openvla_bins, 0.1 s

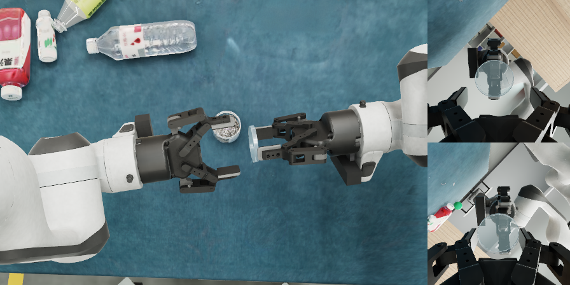R 81 1 849, -99 13 -5, 10 48 -87, 57. L 32 7 833, 99 -15 3, -12 -86 -50, 85. Camera 1013, 0 -27 -96

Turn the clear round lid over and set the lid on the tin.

128 128 128 128 128 128 51 130 128 128 128 128 128 255
